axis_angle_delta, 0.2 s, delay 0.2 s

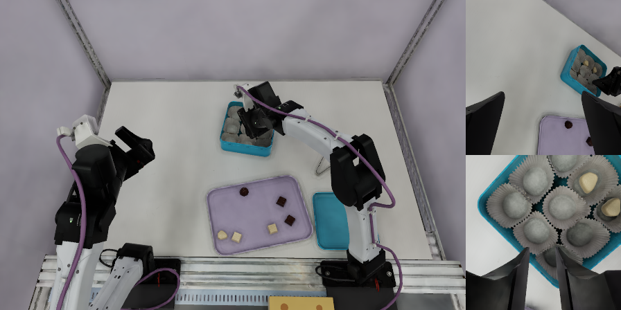R 435 -7 105, 50 39 -78, 60 -80 -2, 29. L 231 290 311, 92 10 -37, 27 -85 46, 86. Camera -160 18 965, 50 3 -86, 2 -100 -3

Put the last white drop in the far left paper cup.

right position: -7.5 2.2 1.4; rotation: 0.13 -0.14 0.98 16.2; gripper: 2.9
left position: 0.0 0.0 0.0
